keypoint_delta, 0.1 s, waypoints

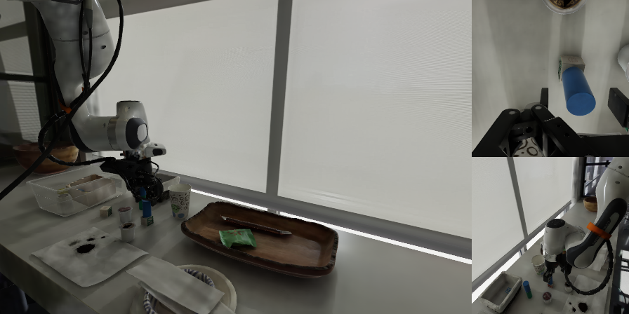R -302 359 797, 5 99 12, -92 0 38, 65. Camera 445, 1 23 97, 100 -4 0

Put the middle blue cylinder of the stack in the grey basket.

R502500504504500497496500501
